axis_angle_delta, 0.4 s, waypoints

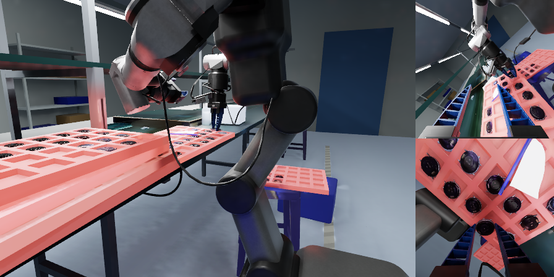R 177 -189 59, 2 13 -99, 65 -75 -8, 43. L 240 37 238, 0 -100 0, -74 0 -67, 60. Camera -201 862 245, 36 -91 -21, -93 -37 0

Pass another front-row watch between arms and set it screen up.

right position: 2.8 4.7 8.8; rotation: 1.00 -0.08 0.06 35.0; gripper: 3.2
left position: 0.0 -0.4 0.0; gripper: 6.0
